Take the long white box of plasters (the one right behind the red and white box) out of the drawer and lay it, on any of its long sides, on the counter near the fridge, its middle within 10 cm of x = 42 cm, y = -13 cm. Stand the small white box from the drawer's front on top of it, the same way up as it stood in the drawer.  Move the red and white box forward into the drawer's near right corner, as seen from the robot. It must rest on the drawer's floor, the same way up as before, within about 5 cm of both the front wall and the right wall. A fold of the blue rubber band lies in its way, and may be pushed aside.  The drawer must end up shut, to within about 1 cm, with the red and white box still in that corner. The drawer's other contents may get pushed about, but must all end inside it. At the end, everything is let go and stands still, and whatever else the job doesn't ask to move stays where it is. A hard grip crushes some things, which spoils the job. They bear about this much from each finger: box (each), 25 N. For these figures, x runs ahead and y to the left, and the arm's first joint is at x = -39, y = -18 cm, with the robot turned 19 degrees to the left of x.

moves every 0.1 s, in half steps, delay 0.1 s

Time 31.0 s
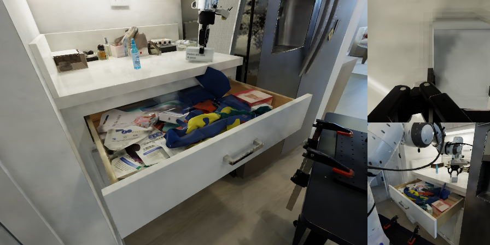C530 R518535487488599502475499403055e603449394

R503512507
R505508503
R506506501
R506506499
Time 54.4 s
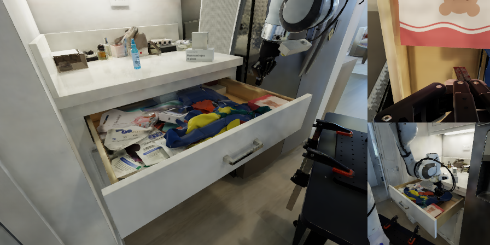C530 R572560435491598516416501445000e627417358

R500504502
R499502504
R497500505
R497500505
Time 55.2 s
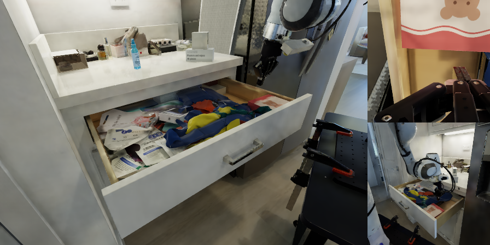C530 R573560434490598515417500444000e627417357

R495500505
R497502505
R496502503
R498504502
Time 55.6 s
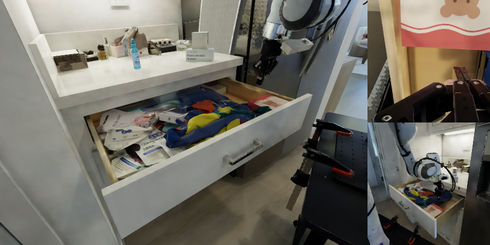C530 R573560434490598515417500444000e627417357

R498504502
R498504500
hold
hold
hold
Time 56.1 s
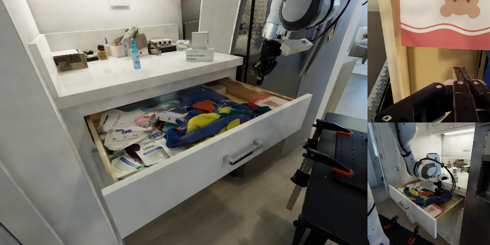C530 R573560434490598515417500444000e627417358

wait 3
R499498476498500498500
R499498451
R498498407493500495500
R499496366491502494500
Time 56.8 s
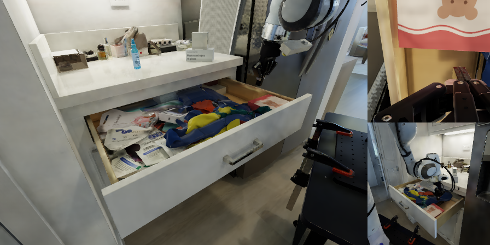C530 R572561432490599514418500443000e627417357

R502488331490502492500
R507480311490502492500
R513476302490504492500
R517474301490504492500
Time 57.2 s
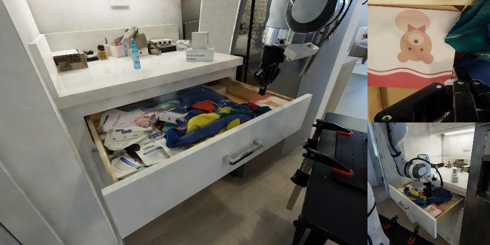C530 R569563411494600507418499443000e628415349

R520476317492504491500
R521478333495504493500
R523492373497504494500
R520504404497504496500
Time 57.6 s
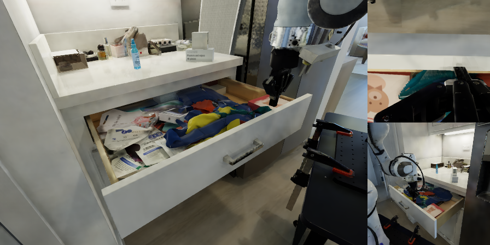C530 R568562384499600501418499442000e634414337

R518532444
R512556469
R506572491
R500586502
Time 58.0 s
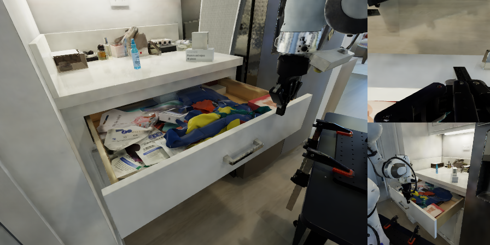C530 R569565375500600500418500442000e635414335

R498572511
R493554516
R483530519
R478512523
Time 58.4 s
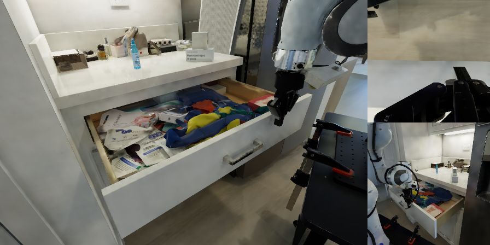C530 R569574376501600499418500443000e625415344

R478502525
R481498526
R481498530504502501500
R475498541507502503500
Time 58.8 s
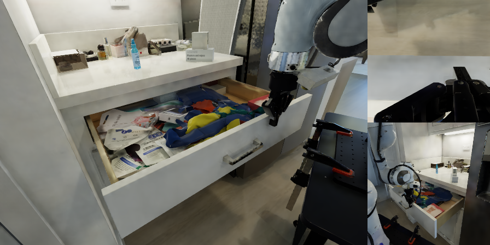C530 R567575378501600499418500443000e623416348

R456496569512502508500
R438496593516504511500
R419496621522504518500
R405496642525504522500
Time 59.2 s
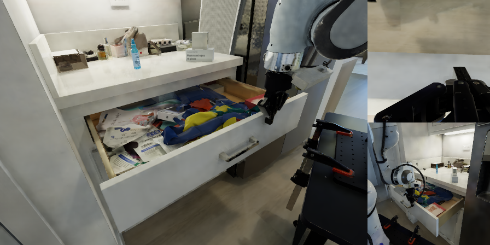C530 R564575383500600504418502442000e621417351

R396496657525504526500
R392496661525504524500
R392496659527504523500
R395496653527502521500
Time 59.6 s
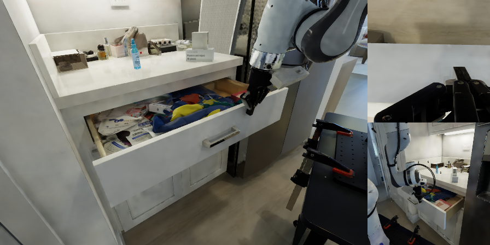C530 R552575401491598515418501443000e615421361

R396498646527502521500
R397500642526500519500
R396500638528500519500
R396500638528500519500
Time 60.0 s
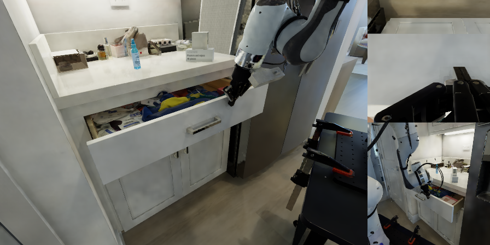C530 R540574420482595527417500444000e605427366

R397500640528500519500
R395500642528498519500
R400500635528496519500
R403500631528496517500e379612476
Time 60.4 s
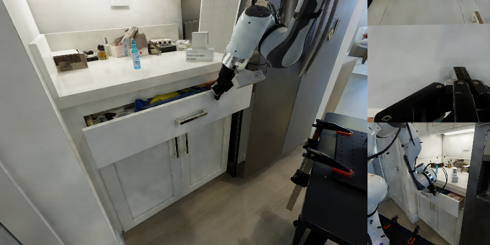C530 R528574437475589538416500445000e590436364

R420500605521498514500
R435500584516498509500
R451500560509498506500
R464500544503498506500
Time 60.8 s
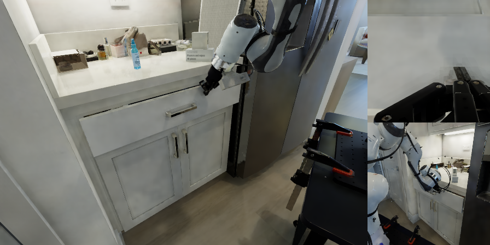C530 R518575452470583547417502444000e579447363

R472498536
R474498534
R476496535
R475492537
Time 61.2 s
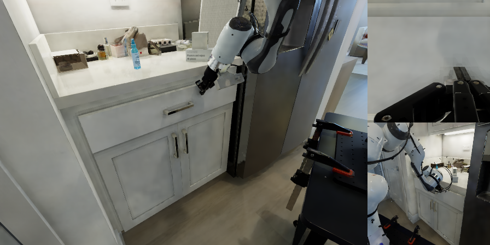C530 R514576456468583547417500444000e579450367

R480486532
R486484525
R491482516
R494482513
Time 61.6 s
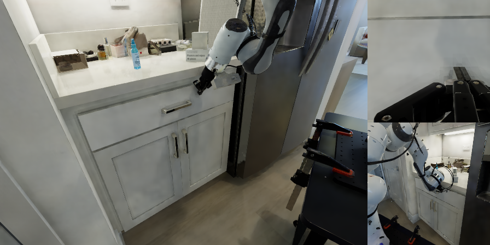C530 R512577459468583546417499445000e581451372

R494482511
R494482513
R494482511
R494482511
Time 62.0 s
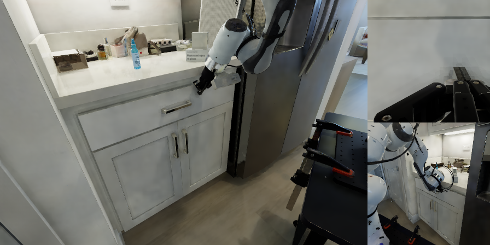C530 R512577459468583546417500444000e581450373

R502478500502500500514
R510474488500500498514
R520470476497500496527
R532468467495500495517
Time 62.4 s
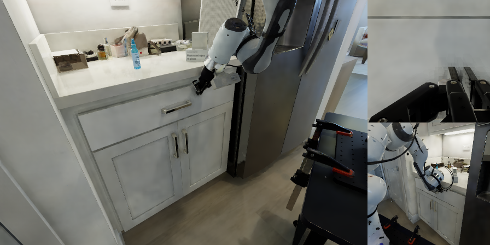C530 R511576458469583546417500444013e582450373

R541468458493500495529
R549472446491500494522
R554480433488498492528
R557486426486498490519
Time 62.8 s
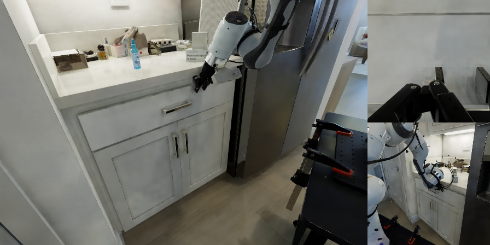C530 R513572457470584546417500445041e587445374

R557486424486498490530
R559486424486500490525
R557486426488500492530
R557486424488500492521
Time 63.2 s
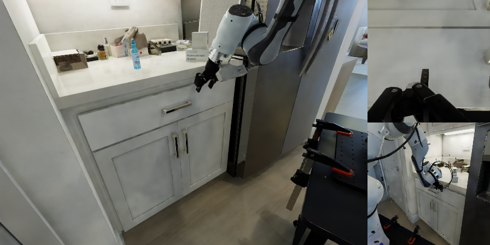C530 R517569451472586542417500444071e594439375

R549492436489500494511
R541498447491500494500
R535502461493502495500
R530506468493502497500
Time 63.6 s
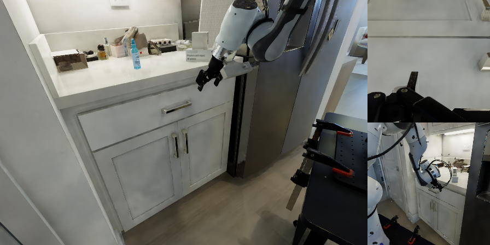C530 R520567446473588540417500444087e598435374

R527508468493502497500
R525508471495502497500
R521506473
R515502481
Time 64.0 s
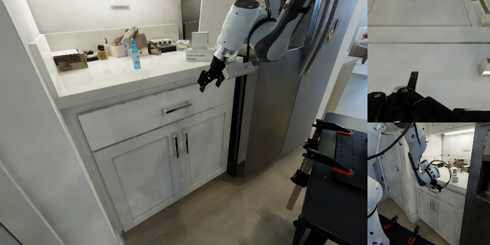C530 R522568444474589538417500444087e599434373

R508498490
R502498498
hold
R499500504
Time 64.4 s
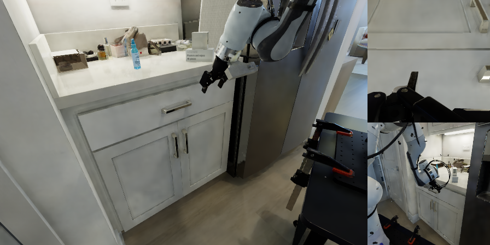C530 R524568441475589538417500444087e600432372

R497502505
R497502505
R497502505
R496502503
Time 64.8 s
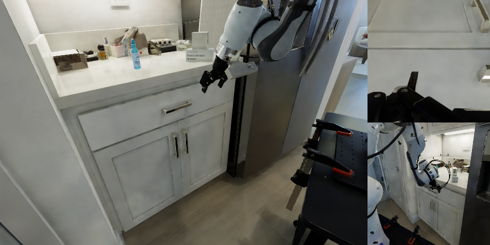C530 R524568441475589538417500444087e600432372

R496502503
R496502503
R496502503
R496502503
R496502503
R496502503
R496502503
R496502503
R498504502
R498504502
R498504500
R498504500
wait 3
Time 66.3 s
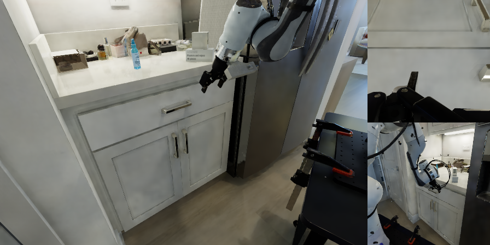C530 R524568442475589538417501444087e600433372

hold
hold
hold
hold
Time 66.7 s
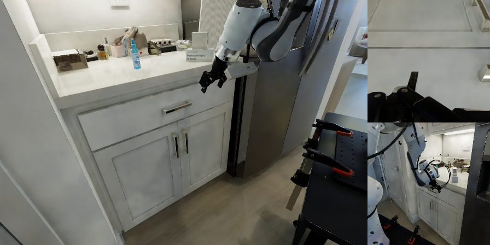C530 R524568442475589538417501444087e600433372

hold
hold
hold
hold
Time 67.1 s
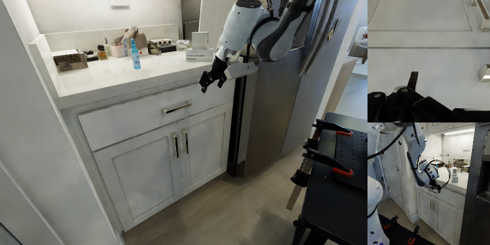C530 R523568442475589538417501444087e600433372

hold
hold
hold
hold
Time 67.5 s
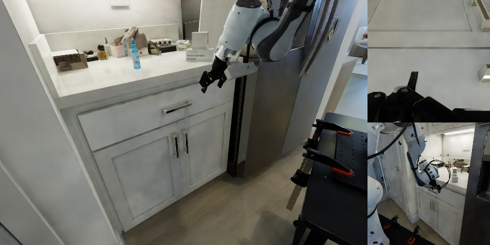C530 R523568442475589538417501444087e600433372

done
